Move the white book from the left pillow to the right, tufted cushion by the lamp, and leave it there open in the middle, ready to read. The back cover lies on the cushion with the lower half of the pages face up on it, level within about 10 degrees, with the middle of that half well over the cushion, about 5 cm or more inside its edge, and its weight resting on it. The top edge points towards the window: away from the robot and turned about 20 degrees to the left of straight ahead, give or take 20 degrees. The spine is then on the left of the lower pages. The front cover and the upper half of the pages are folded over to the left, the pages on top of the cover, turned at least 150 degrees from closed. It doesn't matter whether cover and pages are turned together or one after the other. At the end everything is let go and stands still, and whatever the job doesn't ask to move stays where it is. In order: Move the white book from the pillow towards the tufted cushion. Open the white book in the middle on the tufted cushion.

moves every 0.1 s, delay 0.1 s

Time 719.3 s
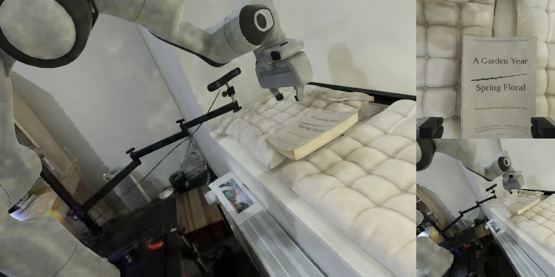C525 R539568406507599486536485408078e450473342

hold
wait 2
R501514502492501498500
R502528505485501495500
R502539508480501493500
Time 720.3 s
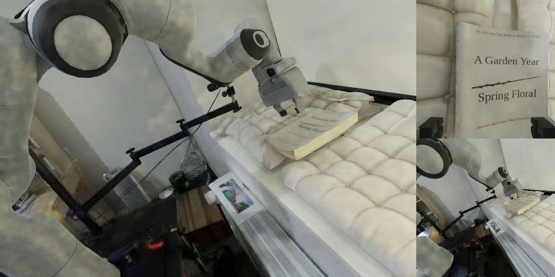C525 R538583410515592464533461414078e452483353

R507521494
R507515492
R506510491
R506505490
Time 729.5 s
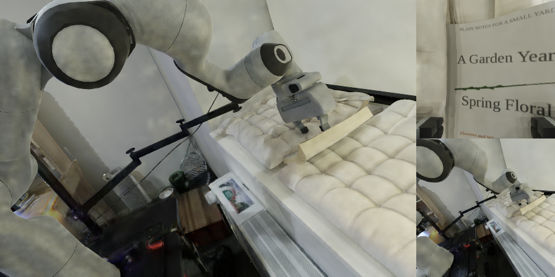C525 R546591391515591462533459415078e456485348

hold
R500490501506501502500
R501480503513500505500
R503472499519500507500
R505466491522498508500
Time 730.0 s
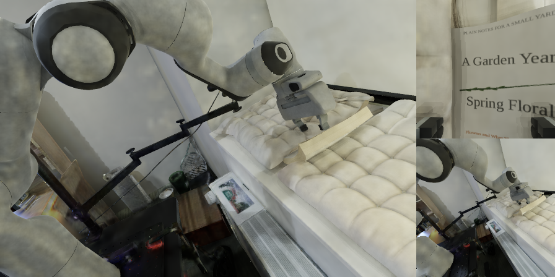C525 R546588394511595470532468411078e456485345

R506465481523498508500
R504468475523497509500
R500478476520497508500
R497486479516497506500
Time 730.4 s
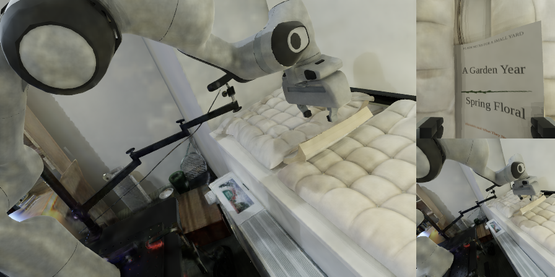C525 R551580388503600492532492406078e456482335

R494493485512497504500
R493498491508496503500
R492501494506496502500
R493503495506497501500
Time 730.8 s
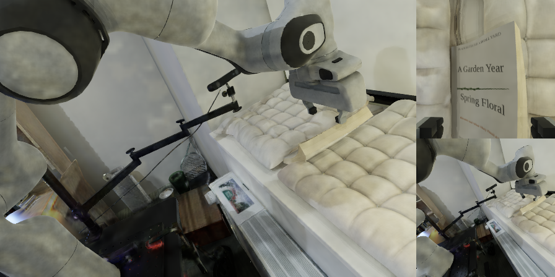C525 R552578384499600501533501406078e456482329

R495505494506497501500
R496506493506497501500
R496504494504497501500
R496503497504497501500
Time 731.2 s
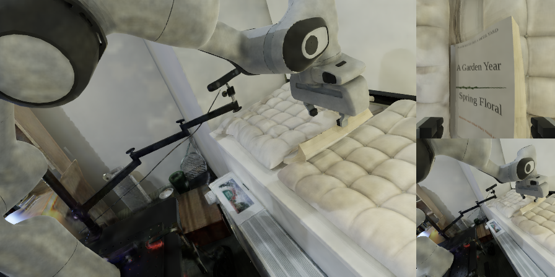C525 R552580382498600504533505406078e456482327

R495501500503497500500
R495500501503497500500
R495499500503497500500
R495499499502497500500
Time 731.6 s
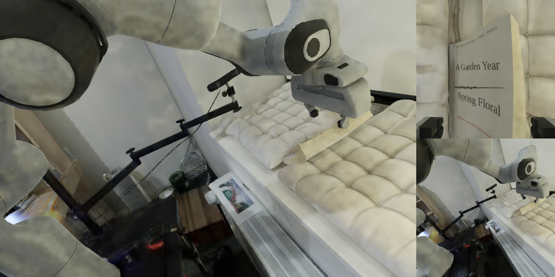C525 R552580383498600505534506406078e457482327

R496500498
R497500498
R497499499
R498498500
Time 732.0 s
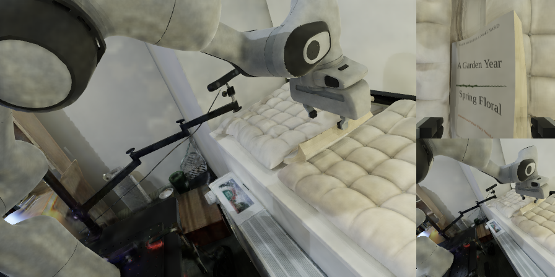C525 R551581382498600507535507407078e457482326

R499498500
R499497499
R499498499
R499498499
R499498499
hold
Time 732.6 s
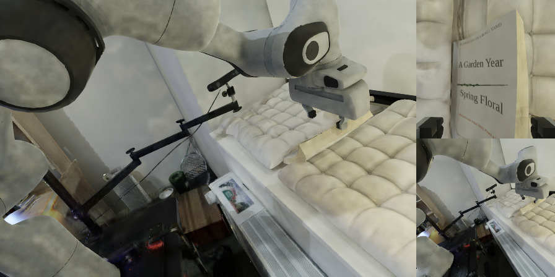C525 R551580383498600507536508407078e456482325

hold
hold
hold
hold
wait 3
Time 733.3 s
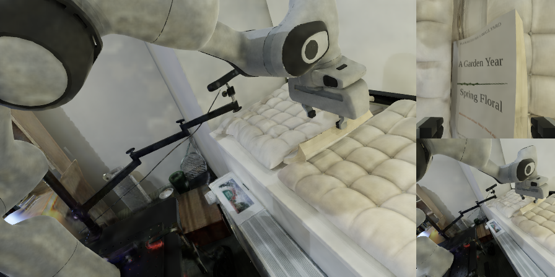C525 R550580382498600507536507407078e456481325

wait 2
R500504502
R500509503500501500500
R499511505
R499512507
R500511510
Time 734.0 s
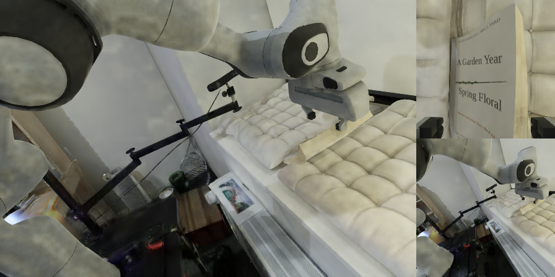C525 R550581382497600506536507407078e456481326

R500510512
R500508513
R501506513
R500502514
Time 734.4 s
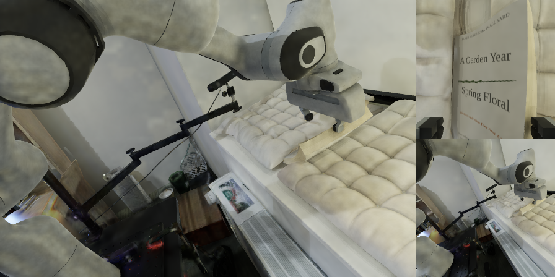C525 R548582384497600506536507407078e456481326

R500500515
R499496518
R498492520
R497490521
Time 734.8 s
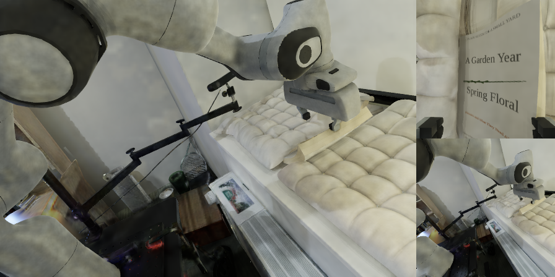C525 R548582387497600506536507407078e456481328

R497489520
R497490517
R498494512
R498495510499502500500
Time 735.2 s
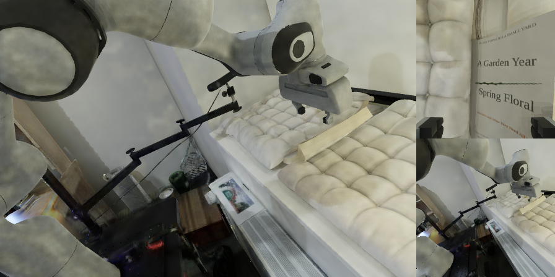C525 R547579391498600507536507407078e456480329

R497496510
R497495511
R496495512
R496494511498502500500
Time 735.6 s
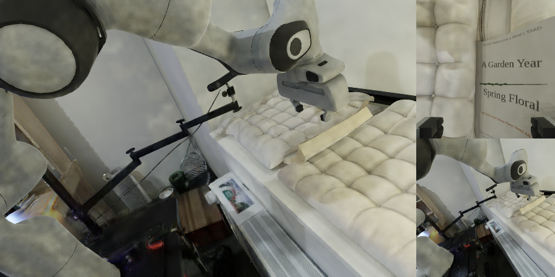C525 R546578394499600507536507407078e455480330

R497496509
R497497506
R498498503
R498499502
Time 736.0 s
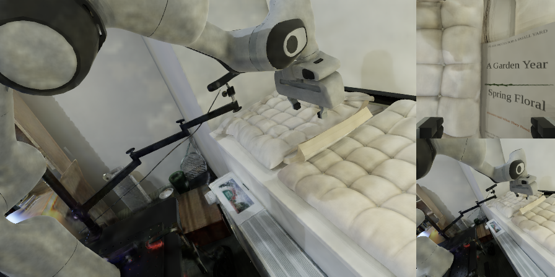C525 R546577396500600507536507407078e455479331

R498500501
R498500501
hold
hold
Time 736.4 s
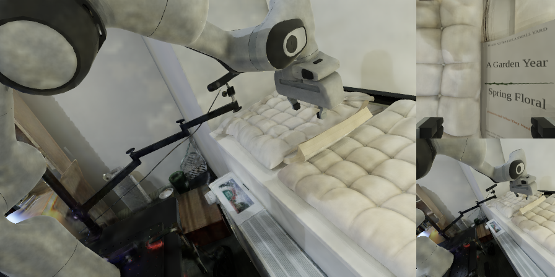C525 R545577396499600506535506406078e455479331

hold
R502499501
R502500500
R503500500
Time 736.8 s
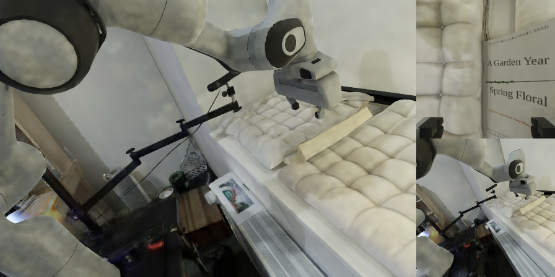C525 R545577396499600505534505406078e455479332

R502500500
R502500500
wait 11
R505501490502500501500
R509500479504500502500
R512502471505500502500
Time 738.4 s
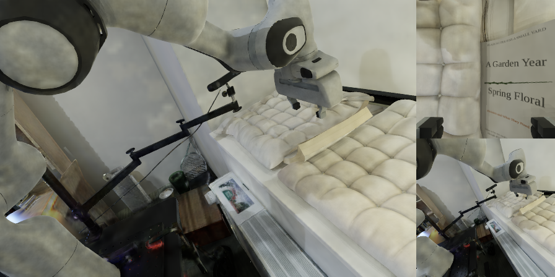C525 R546577394499600505534505406078e455479330

R512503467506500502500
R509509473507499503500
R506513481507498503500
R503511492507498502500
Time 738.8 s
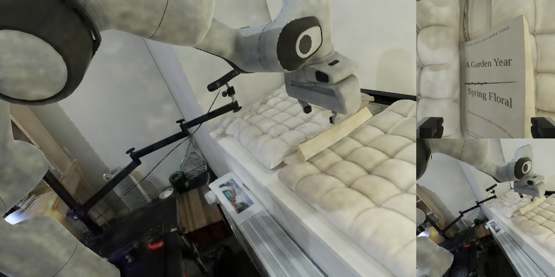C525 R550579384497600507532508406078e456481326

R503512497506498501500
R503511499506498501500
R503508500506498500500
R502507502506498500500
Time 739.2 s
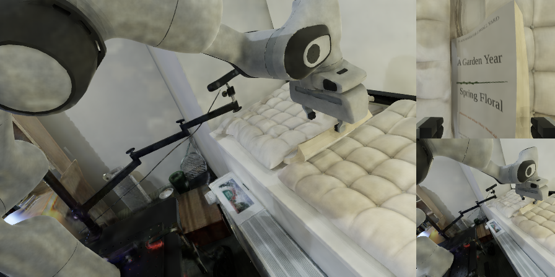C525 R550582382495599509532510406078e457483324

R501506505505498499500
R500505508505498499500
R499505509505498499500
R499505510504498499500
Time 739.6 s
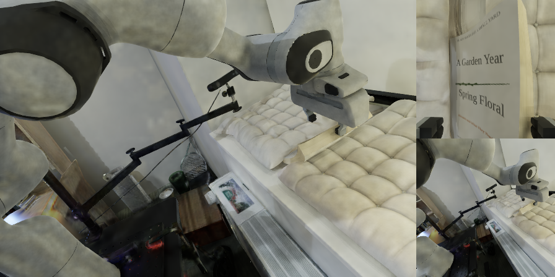C525 R550584383495599510532511406078e458484324

R498506510504498499500
R499505509503498499500
R499504508503498499500
R500503507503499499500
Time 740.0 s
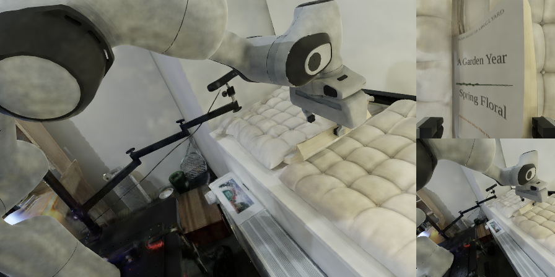C525 R549585384495599511533512406078e458485324

R500503507503499499500
R500503507503499499500
R500503507503499499500
R499503506503499499500
R499503505
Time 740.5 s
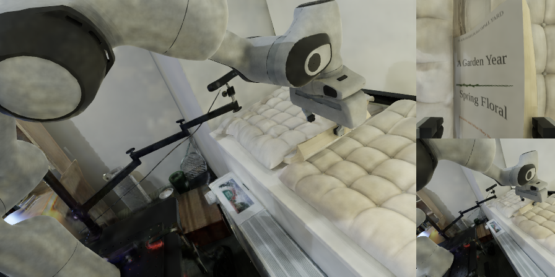C525 R550585385496599512532513406078e458485324

R498503504
R498503503
R498502503
R498502503
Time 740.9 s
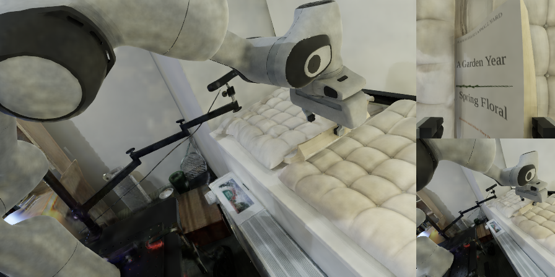C525 R550585385496599513533513407078e458485325

R497502503
R497502503
R501496496507499502494
R504490489512499505494
R506489485519499507492
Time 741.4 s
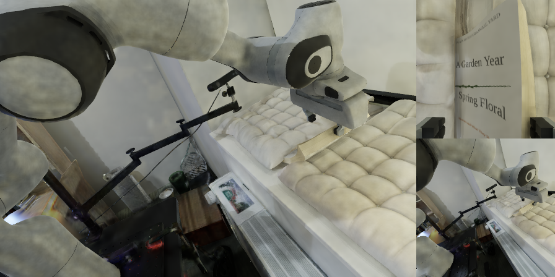C525 R550585384495599516533517407067e458485323

R507489484523499508500
R508492480525499509494
R507494479526499510500
R506497481525499511500
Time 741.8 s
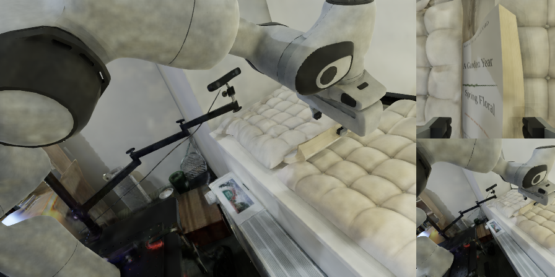C525 R552583380488592538531540414063e459489315

R506499484524499510500
R505503489520499508500
R504507492516499507500
R502506498511499505500
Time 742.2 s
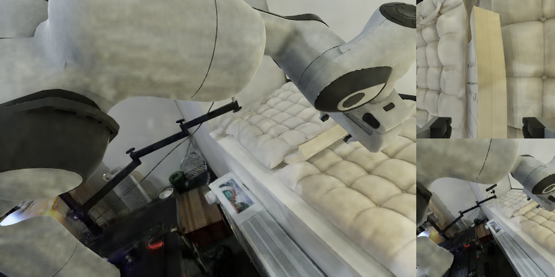C525 R553585376482581556527558423063e460497307

R500504502508499504500
R499500504505498502500
R498498504503498502500
R498496503502498501500
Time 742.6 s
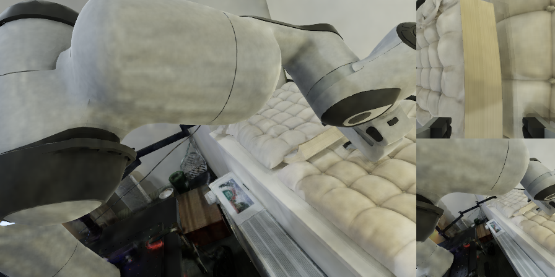C525 R553589378480577560526563427063e461502306

R498496503
R498497503
R498498503
R499497501
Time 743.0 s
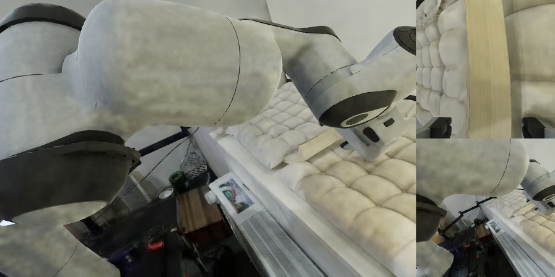C525 R552589380479577560526564428063e461502307

R500496499
R501496498
R501496498
R501496498
R501496498
R500497497
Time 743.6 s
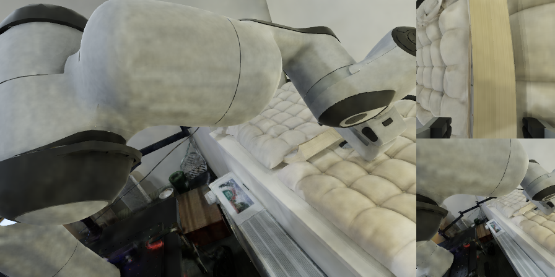C525 R552589381479577561526564428063e461503307

R500498497
R499499497
R498500497
R498500498
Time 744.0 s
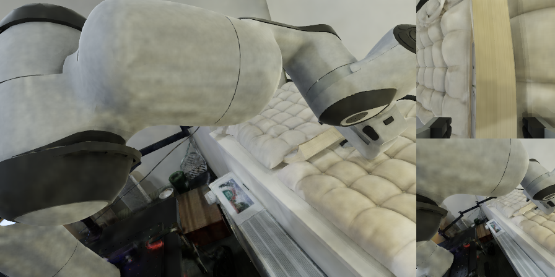C525 R552588380479577561526564428063e461503307

hold
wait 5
R499499503501500500500
R497498507502500501500
R496496509
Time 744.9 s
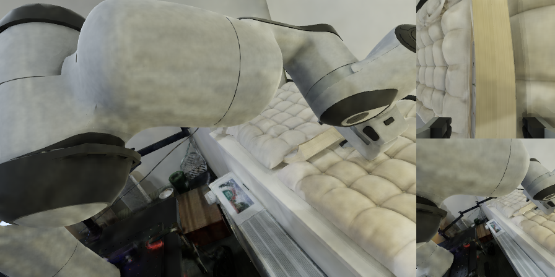C525 R552588381478576561526565429063e461503306

R496496510503500501500
R496496508
R495496509
R495496510
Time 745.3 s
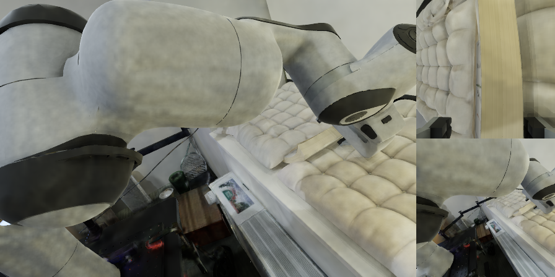C525 R552587382478575562527566430063e461503306

R495497509502501501484
R496499507501501501484
R497501504501501501483
R498503501
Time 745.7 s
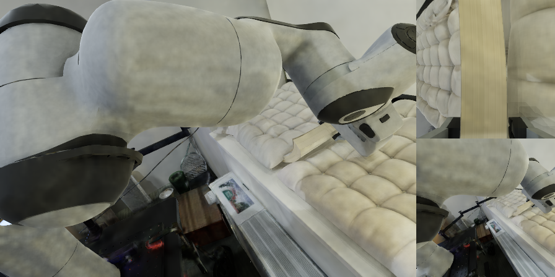C525 R551587383478575562527566430042e461503306

R499503500501501501492
R499503501
R499502501
hold
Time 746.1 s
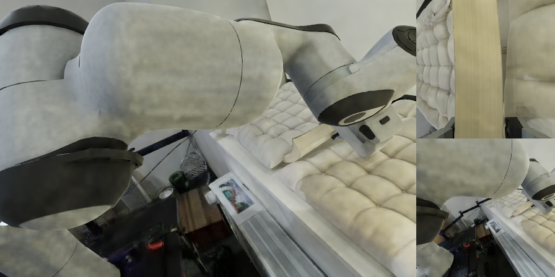C525 R551588383477575563526567430032e461503306

hold
R499500502
R499500502
hold
R499500502
R499500502
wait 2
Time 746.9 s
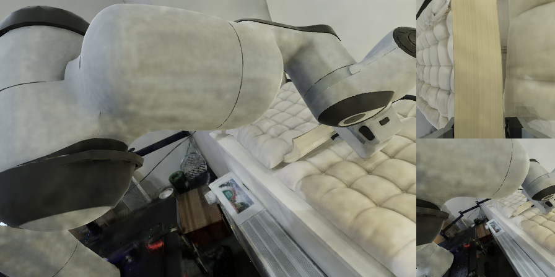C525 R551588383477574563525567430032e461503306

hold
hold
hold
hold
R501500500499501500469
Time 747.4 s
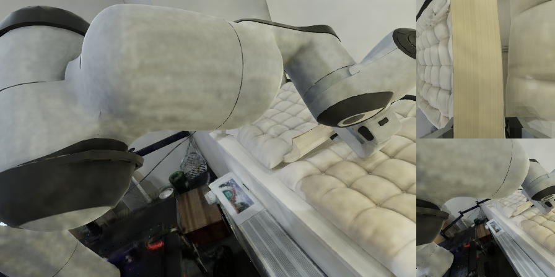C525 R551588383477574564525568431032e461503306

R501500500499501500469
R501500500499501500472
R501500500499501500472
R501500500499500500472
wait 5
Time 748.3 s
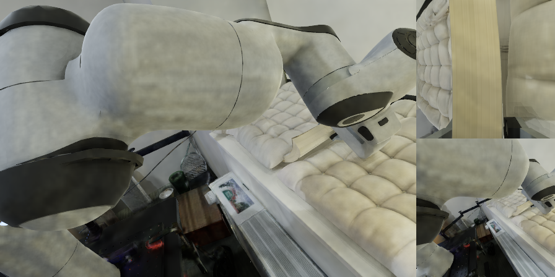C525 R551588383477574563525567431029e461503306

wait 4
R503496494
R504492490
R506488485
R508484481
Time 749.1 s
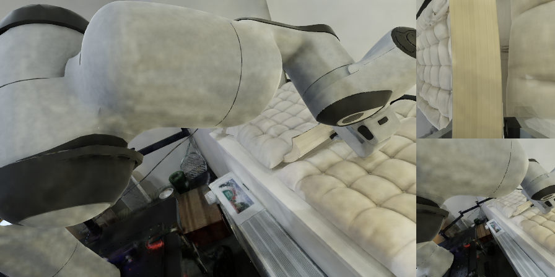C525 R551588383477574563526567430029e461503306

R508480478
R505476479
R502470481
R500465483
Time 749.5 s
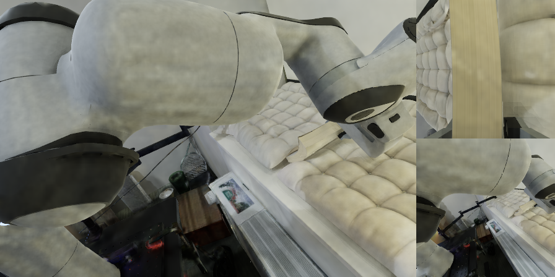C525 R554585378480576562525565429029e461501306

R499461484502498502490
R499458486502498502490
R497459483503498502490
R496461481503498502490
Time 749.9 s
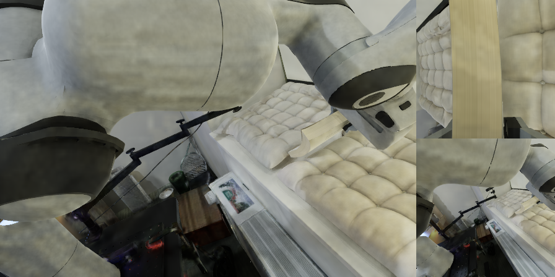C525 R556577374480576562526565428029e460498305

R494469475503498502490
R492476473503497502490
R491481474503497502490
R491485482504497502490
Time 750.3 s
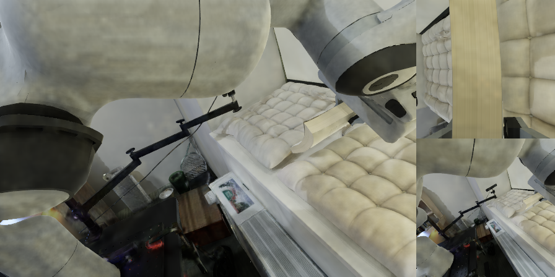C525 R556572368480576561525565428029e458495303

R491489486504496502490
R490491489505496502490
R491492490505496502490
R492495491506496502490
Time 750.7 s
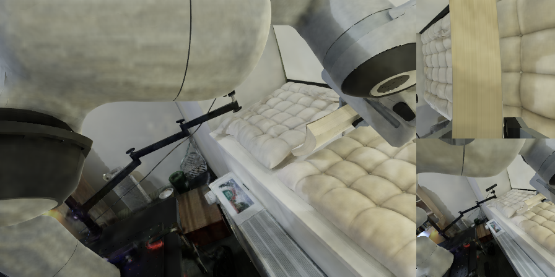C525 R556572365479576562524565428029e457495301

R492498492506496502490
R493501494506497502490
R494502495507497502490
R495500496506497501490
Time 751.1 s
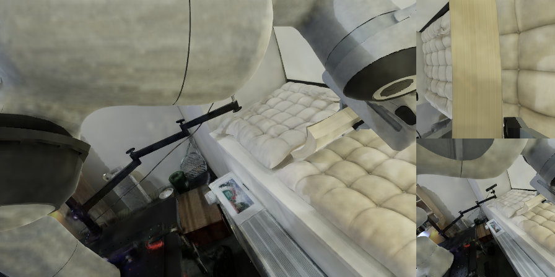C525 R555573364478575562524566429029e457495301

R495497496506497501490
R496494496505497501490
R497493496505498500490
R497493496505498500490
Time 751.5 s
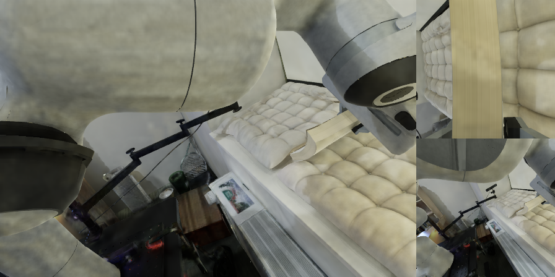C525 R555574364477575563524567430029e457496300

R497493497505498501490
R497494498504498501490
R498497500503499501490
R500499502
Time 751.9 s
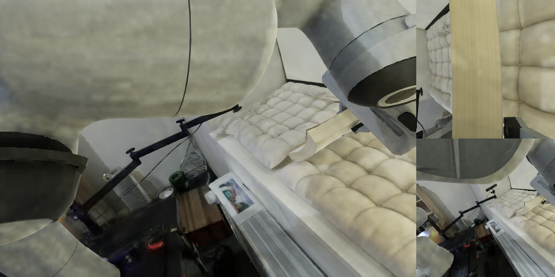C525 R554572362476572565525569433029e457497298

R501501503
R501501502
hold
hold
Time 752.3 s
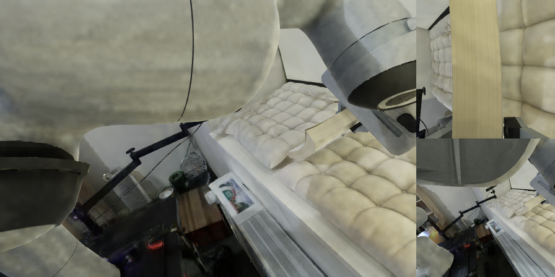C525 R554572363475571566525570434029e457497298

hold
hold
hold
hold
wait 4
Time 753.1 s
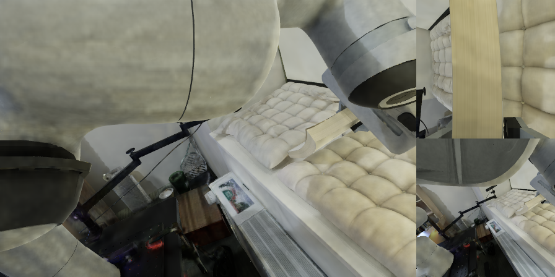C525 R554572363476571566525570433029e457497298

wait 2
R502503494
R504504490
R505505487
R506506487
R504507491
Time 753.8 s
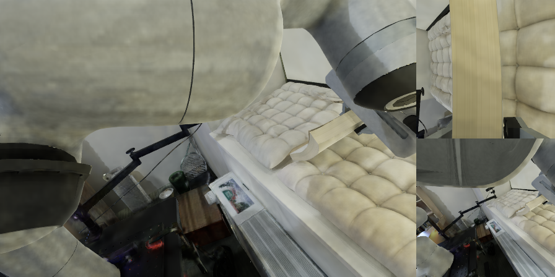C525 R555573360476571566524570433029e457498298

R503507496
R501504500
R500501503
R499497504500498498514
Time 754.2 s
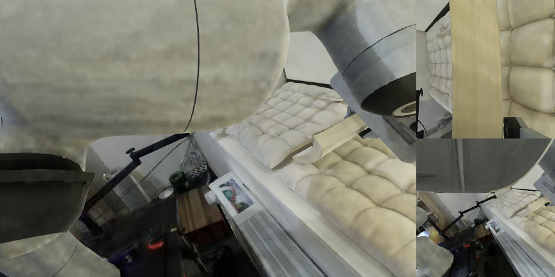C525 R556574359476571566523570433029e458499298

R498494505500499498513
R497491506500499498535
R497489506499499498525
R497492504498499498526
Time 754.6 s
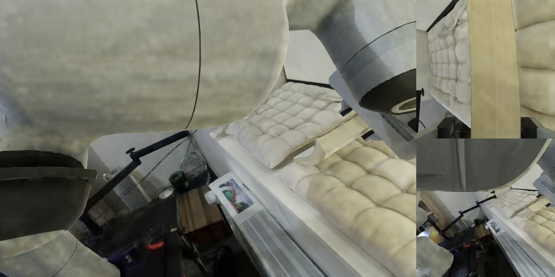C525 R556573361476571566524571434065e458499298

R496495502497499498513
R497503498495500498510
R498511494493500497500
R499518491491500497500
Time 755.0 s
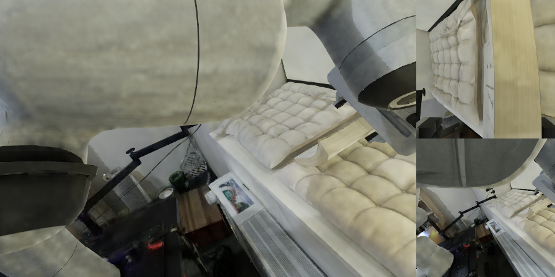C525 R556573361476571566525570433079e458499299

R500523489490500496500
R501526490489500495500
R501527491489500495500
R501527492489500495500
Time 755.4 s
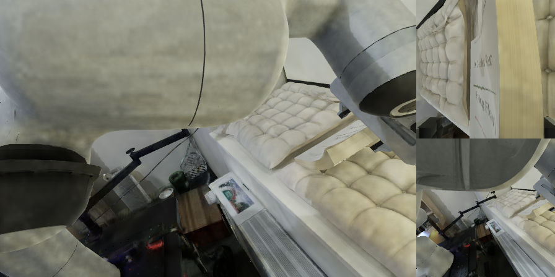C525 R556579358477577560527564428078e458500300

R501527493489500495500
R501523491490500495500
R502519490491500495500
R503512487493501496500
